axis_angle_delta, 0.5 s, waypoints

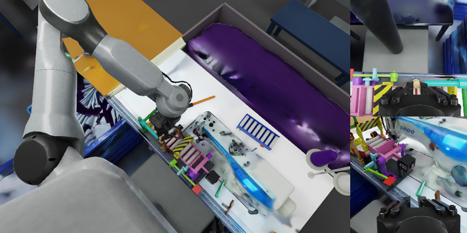R 204 -196 124, 55 51 -66, 68 -74 0, 18. L 256 172 192, -26 -1 -97, -4 100 0, 14. Camera 137 -34 1086, 24 25 -94, 73 -69 0

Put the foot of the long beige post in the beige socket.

right position: 0.0 0.0 0.0; rotation: 0.32 -0.23 0.92 0.1; gripper: 1.9
left position: -0.1 0.0 -1.2; gripper: 0.0
